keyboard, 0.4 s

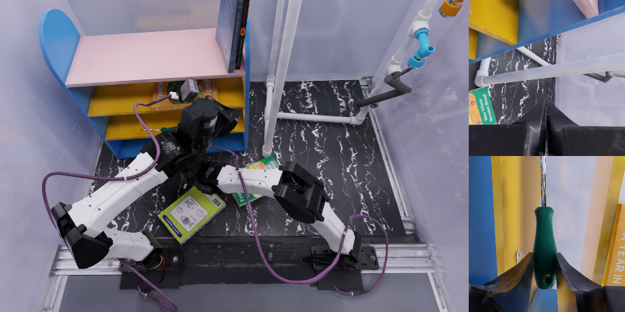R -207 754 528, -57 19 80, -6 -98 19, 24. L -11 602 490, 33 30 89, 60 -80 5, 0. Camera 963, -2 86 51, 100 3 0

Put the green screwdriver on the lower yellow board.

R> a2 w36 x24
